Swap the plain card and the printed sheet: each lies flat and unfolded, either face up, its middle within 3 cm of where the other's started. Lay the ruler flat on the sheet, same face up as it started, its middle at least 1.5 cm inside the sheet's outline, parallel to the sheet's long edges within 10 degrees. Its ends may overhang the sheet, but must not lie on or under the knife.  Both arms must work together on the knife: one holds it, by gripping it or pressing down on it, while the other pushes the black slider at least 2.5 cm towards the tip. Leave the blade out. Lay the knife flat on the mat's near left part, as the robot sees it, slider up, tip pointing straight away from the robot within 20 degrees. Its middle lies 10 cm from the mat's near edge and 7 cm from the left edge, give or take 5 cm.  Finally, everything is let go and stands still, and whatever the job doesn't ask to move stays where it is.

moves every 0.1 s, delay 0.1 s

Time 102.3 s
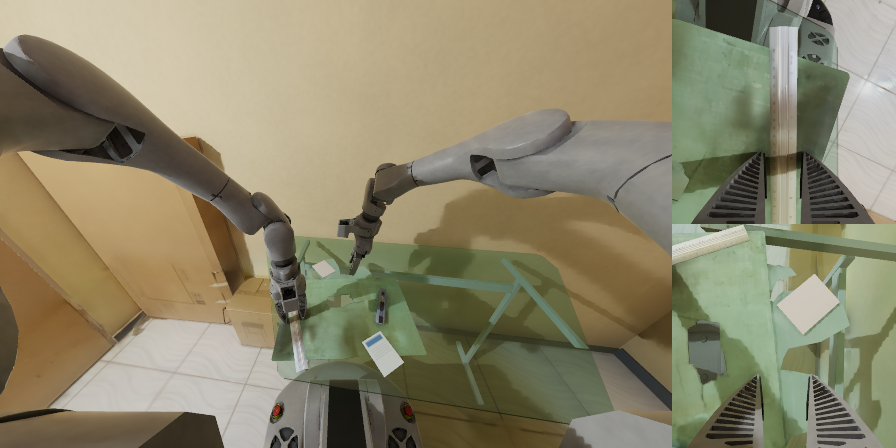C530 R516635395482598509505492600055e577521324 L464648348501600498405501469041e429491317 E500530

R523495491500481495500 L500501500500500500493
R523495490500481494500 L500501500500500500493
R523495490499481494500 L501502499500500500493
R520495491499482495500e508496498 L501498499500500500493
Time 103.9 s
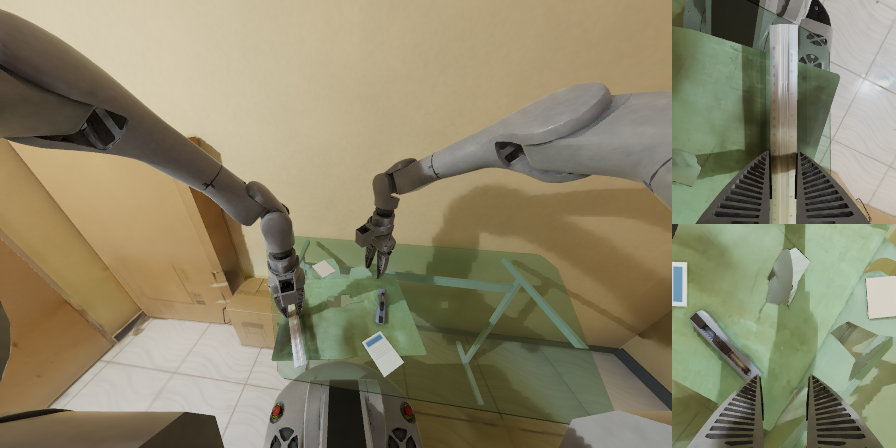C530 R534632386497600500448499586055e584514321 L464641348501600499405501470029e427487314 E500530

R503500500
R504501499
R504501499
R504501500
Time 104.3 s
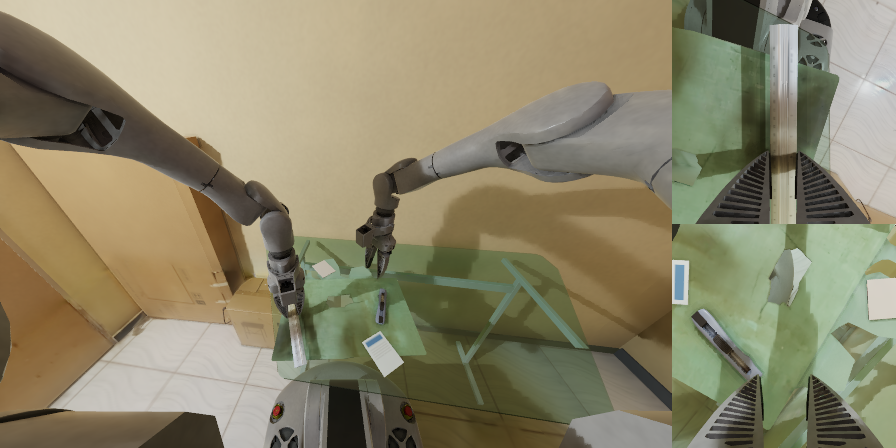C530 R535632386497600500447499585055e584514321 L464641348501600499405501470029e426487314 E500530

R501500500
hold
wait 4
R500500500500498499500 L514500495500499500500
R500500500501497499500 L529500490500497500500
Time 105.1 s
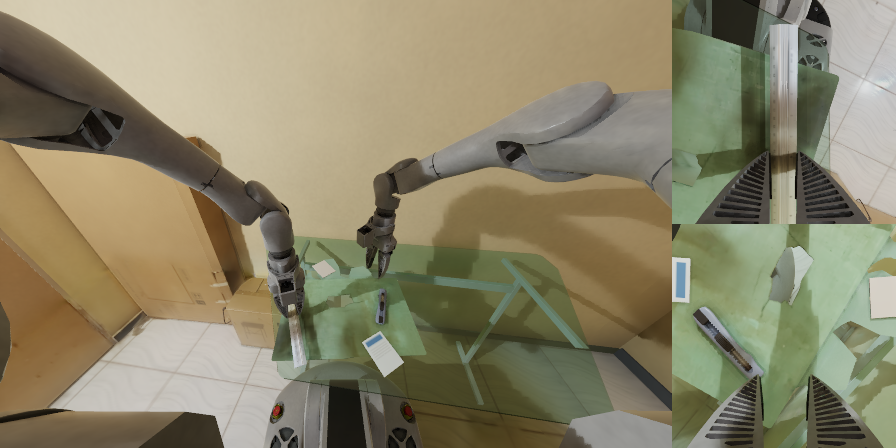C530 R535632386497600500447499585055e584514321 L465640348501600499405501470029e427487314 E500530

R500500500501497499500 L530501488499497501500
R500500500501496499500 L528503488499497501500
R500500500501496500500 L531503487500497500500
R498500500501496500500 L533503486500496500500
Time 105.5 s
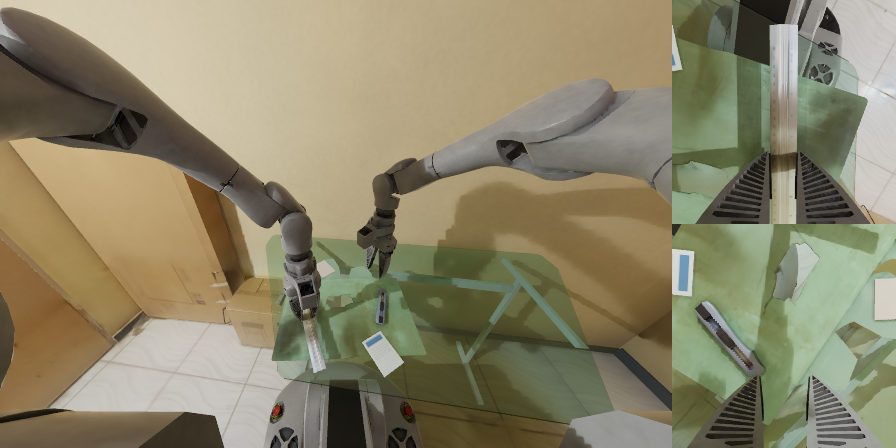C530 R536632386499600501443499582055e584513321 L478640344502600499406501467029e433487315 E500530

L519503491
R500500500500497499500 L519503491e509508506
R500500500501496499500 L527503488499497501500e513509507
R500500500501496499500 L533504484499496501500
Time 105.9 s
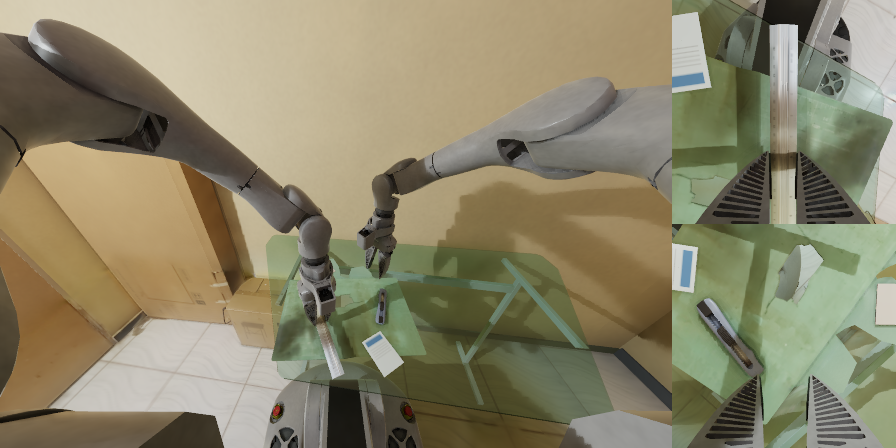C530 R535632386499600502440498580055e584513321 L488639340502600499407502465029e438488317 E500530

L518504490499497501500
R499500500500497500500 L519504491500497501500
R499500501501496500500 L527503489500496501500
R500500501501496499500 L533503487500497500500
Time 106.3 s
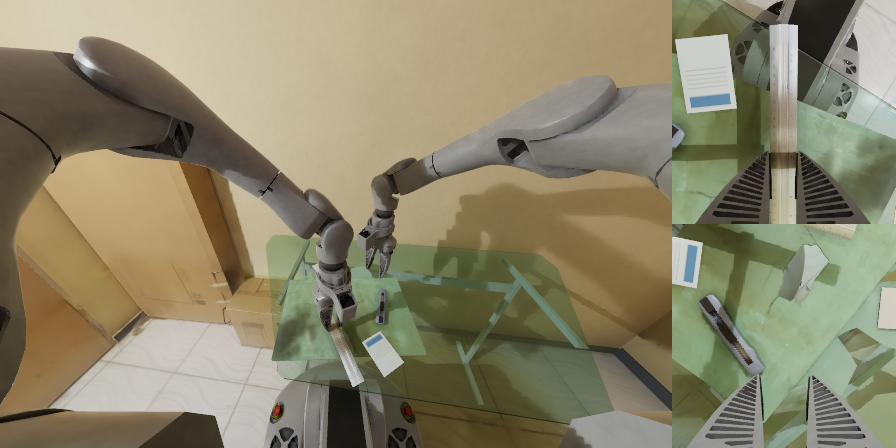C530 R535632386500600502436498577055e584512321 L499640336501600499408501461029e444490319 E500530

L518503491e511509504
R499500500500497500500 L519503491499497501500
R499501500501496500500 L527503490499496501500
R500501500501496499500 L534503487500496501500
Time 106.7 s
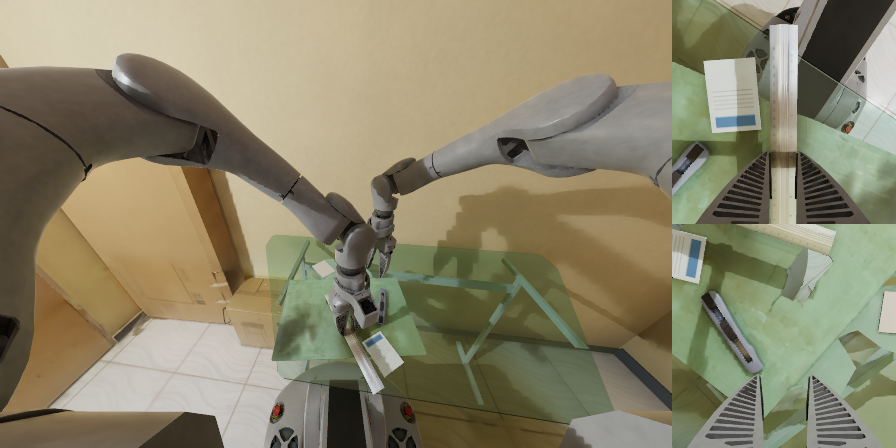C530 R535632386500600503433498574055e584512321 L510640332502600499409501458029e451492320 E500530

L518504491
R499500500501497499500 L518504491e513510502
R500500500501495499500 L527503490499497500500
R499500500501496500500 L523503490499497500500
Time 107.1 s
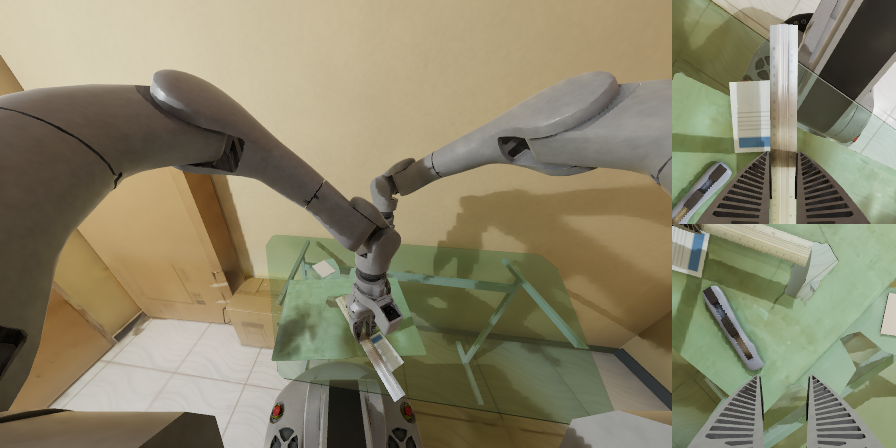C530 R536632386502600505430498571055e584511321 L520640329501600499410501456029e459495320 E500530

R499500500501496500500 L517505491499497501500
R499500500501495499500 L518506492
R499500500501494499500 L516509492500498500500
R499500500501494499500 L511511493
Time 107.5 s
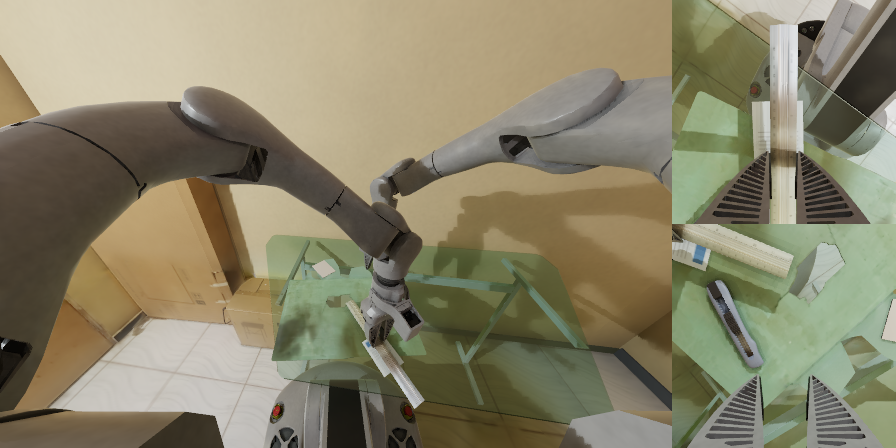C530 R536632386502600506425497567055e584511321 L528641326501600499411501454029e465499320 E500530

R499500500501494499500 L506511496
R498500500501494499500 L503510498
R498500499501494499500 L500509500
R499500499501494499500 L499508501
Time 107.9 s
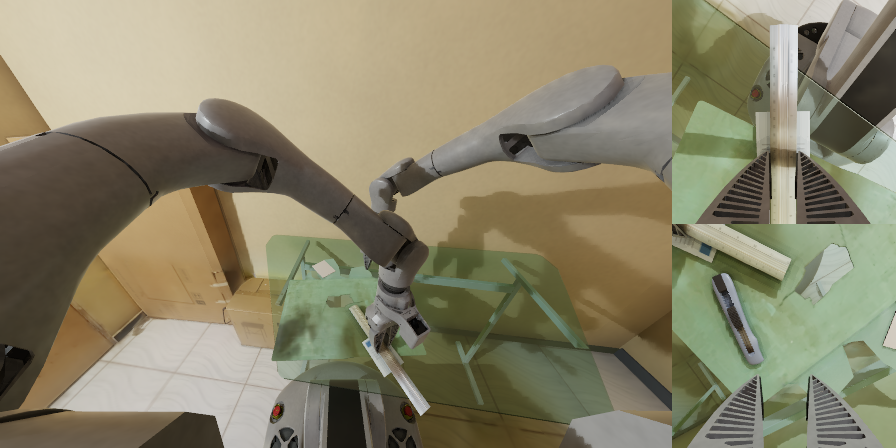C530 R535632386503600508420498561055e583510321 L531644324501600499411501454029e468502320 E500530

R499500500502494499500 L499507501
R499500500502493499500 L500506501
R499500499501493499500 L500504502500499500514
R499500500501494499500 L499502502500499500513
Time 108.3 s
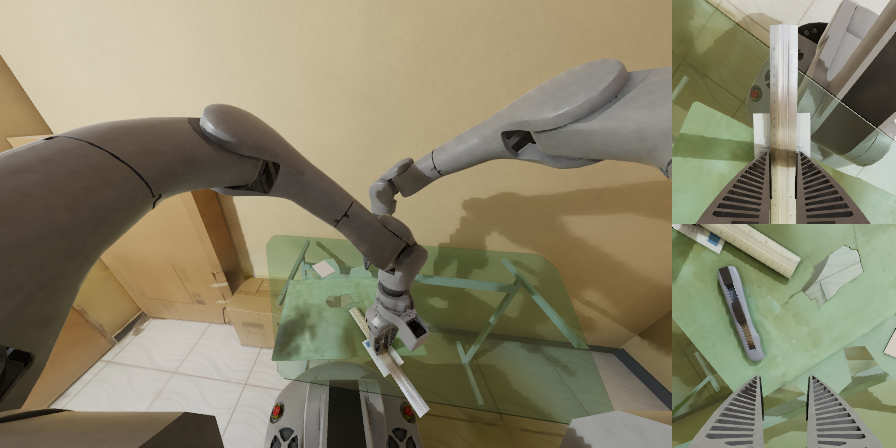C530 R536632386504599510415498553055e583508321 L531646324501600498412500453031e468503320 E500530

R498500500501494499500 L499502502500499501509
R498500500501494499500 L499502501
R499500499501494499500 L499493500
R499500499501494499500 L498483500
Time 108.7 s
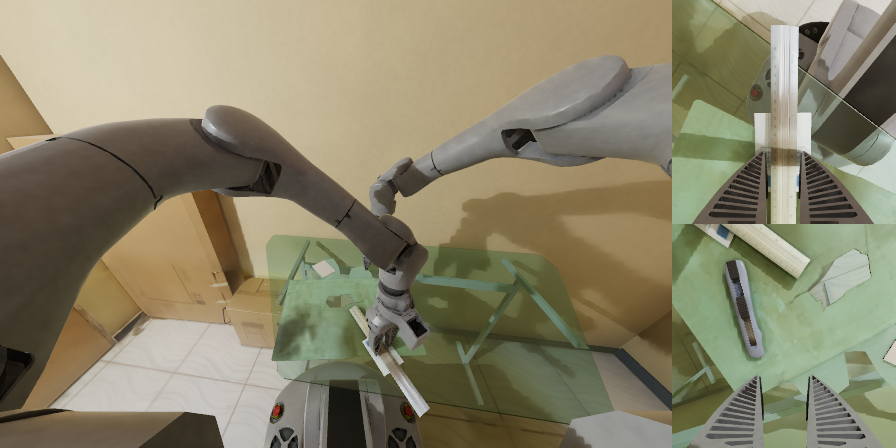C530 R535632386505599512411498546055e583508320 L531646324501600498412500453039e468503320 E500530

R499500499501494499500 L491473504500496500500
R499500500501494500500 L483469507499493501500e477483501
R499500500501496500500 L484475508499494501500e480487501
R499500500501497500500 L478487510498492501500
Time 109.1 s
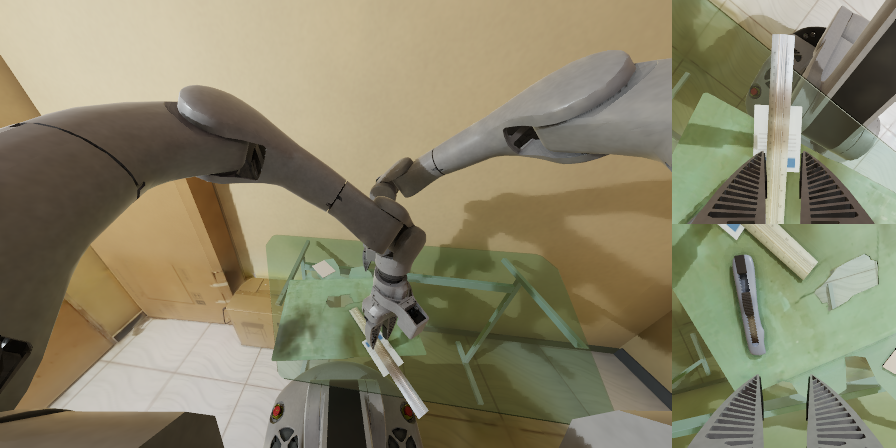C530 R535632386504599514408498539055e583507320 L528637325501600497414499449041e463498320 E500530

R499500500501497499500 L469493511498488502500
R500500500501496499500 L463494513497486503500
R499500500501496499500 L463495514497486503500
R499500499501496499500 L463496514497486502500
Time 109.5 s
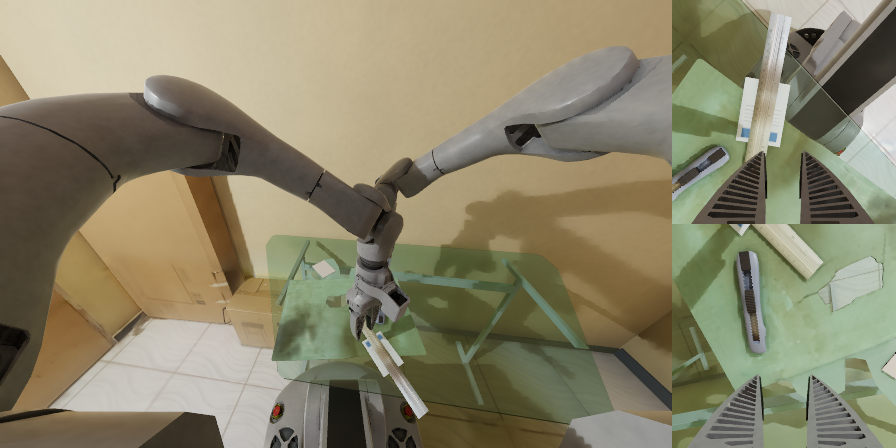C530 R535632386505599516406499535055e584506320 L516634329499600494422495437041e454495321 E500530

R499500499501496500500 L464496512497487502500e470503502
R499500500500495500500e503502500 L464496512497487502500e471504501
R500500500500496499500 L464498512497486502500
R498501500501496500500 L463499512496486503500
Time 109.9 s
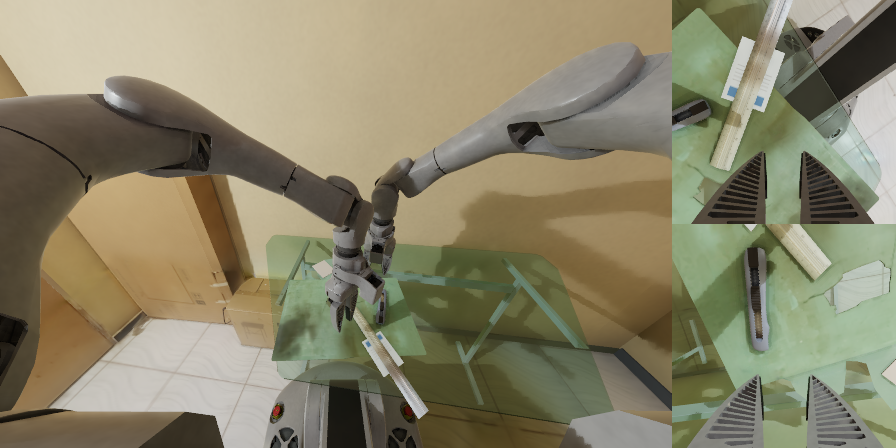C530 R536632386505598517405500530055e584505320 L502632334498599490435491425041e443495321 E500530

R497502488 L464497512496486503500
R497502477 L465496514497486502500
R500501475 L465496513497486502500
R500501472 L464496513497486502500
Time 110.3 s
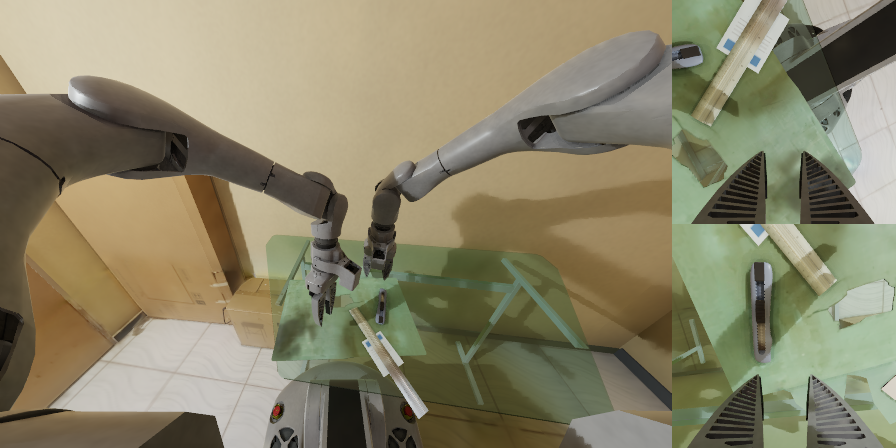C530 R535633380504598517404500527055e586503318 L488632339497599485449485415041e434496320 E500530

R500501469 L464496513497486502500
R500501467e513494492 L465496513497486502500
R500501467e514496493 L465496513497486502500
R498501467 L466496512497487502500
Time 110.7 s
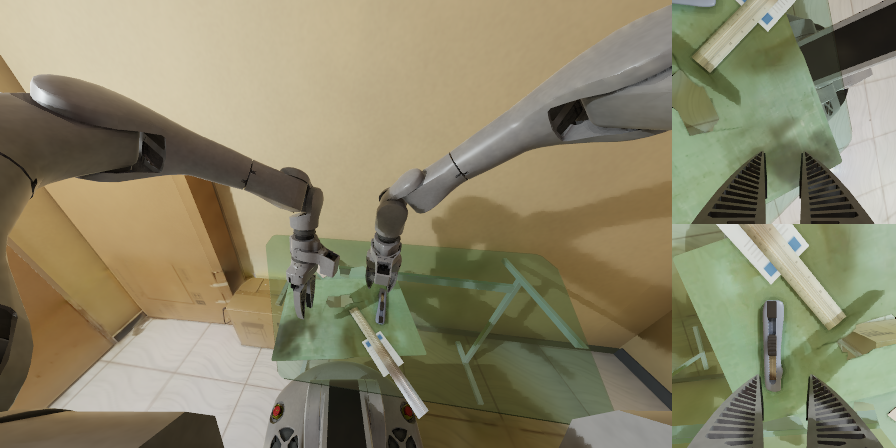C530 R536634366505598517404500527055e590499315 L474631344497598480466480408041e427496318 E500530

R498500472 L470496511497488501500
R499500481 L480497508498492500500
R500500487 L485497506498493500500e501495499
R500500489 L486497505498494501500e505493499
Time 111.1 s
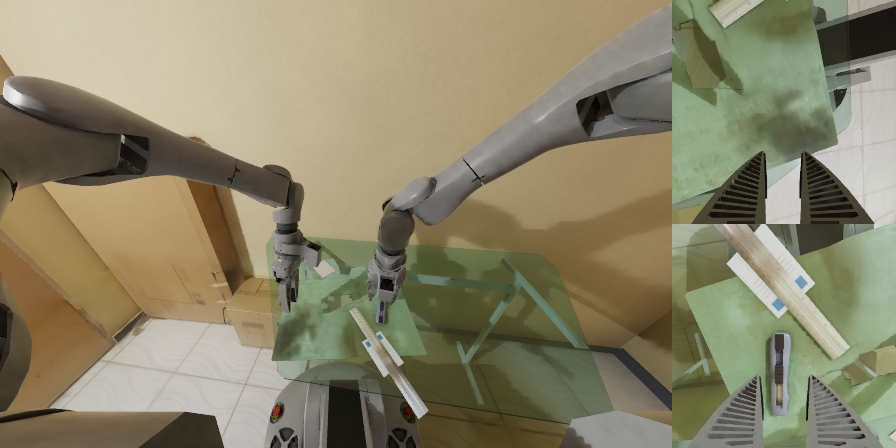C530 R535634356504598517404500527055e593497313 L463630347498597476480476405041e423496317 E500530

R500500490 L488496509500495501500
R500500492 L491497506499496500500
R500500494 L493498503498496500500
R500500496 L494499503499497500500
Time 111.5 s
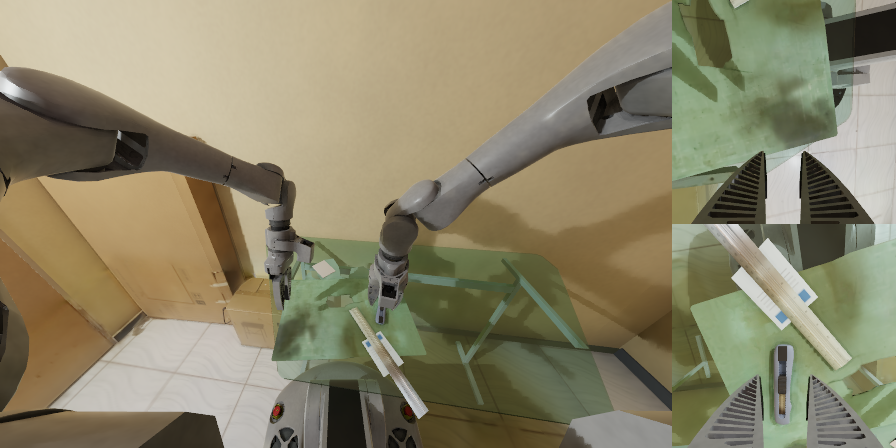C530 R535635351504598517404500527055e594496312 L458630349498597475486475404041e424495317 E500530

R500500497 L495500500499497500500e506494500
R500500497 L496499500e507493500
R500500497 L498496506501498500500
R500500497 L497497505
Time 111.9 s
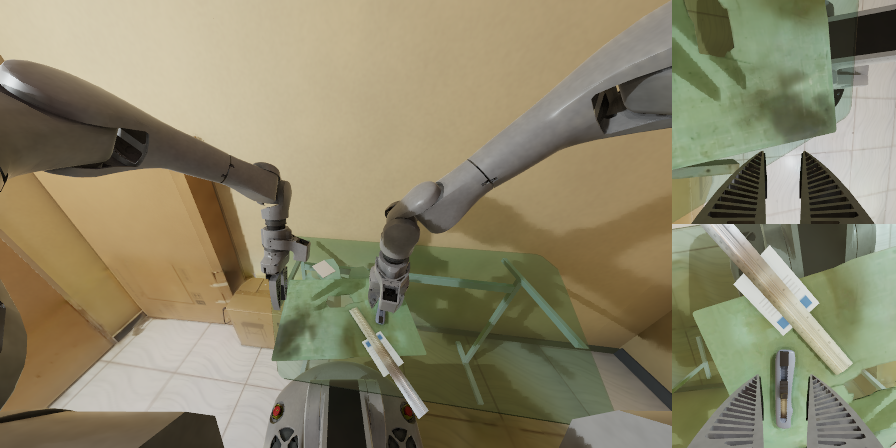C530 R535635349504598518404500526055e594495312 L455630350498596473489473404041e425494317 E500530

R500500498 L496499503499498500500
Re502504501 L498499502
Re502505501 Le505497500
Le505496500
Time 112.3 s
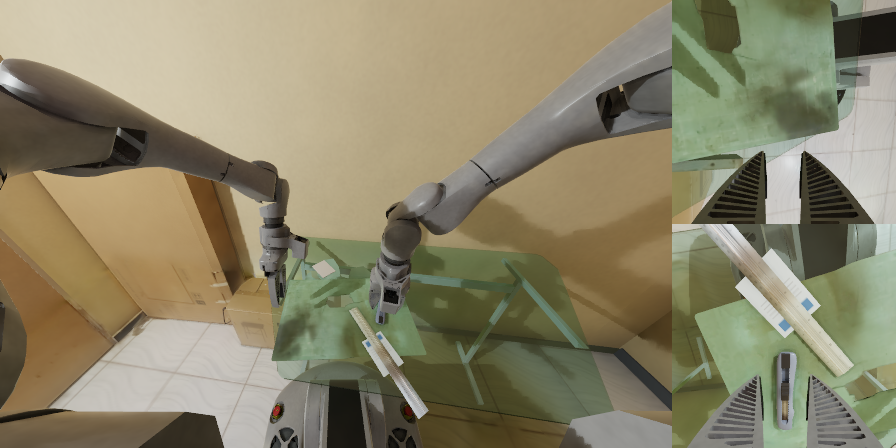C530 R536635348505598518404500527055e595495312 L454630350499596473491473404041e425494317 E500530

R497500500 L503498502
R497500501 L502499501
hold
hold
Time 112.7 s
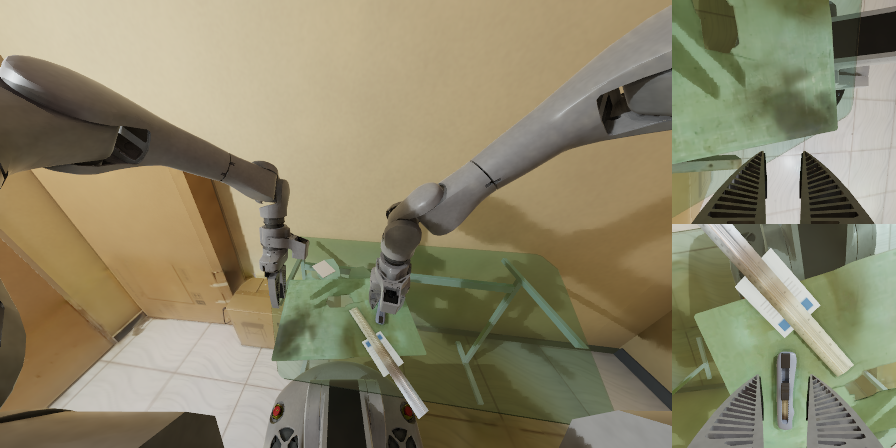C530 R536635348504598518404499527055e595496312 L454629350499596473491473404041e426493317 E500530

hold
hold
hold
R499512501500501500493 L500500500498492499493
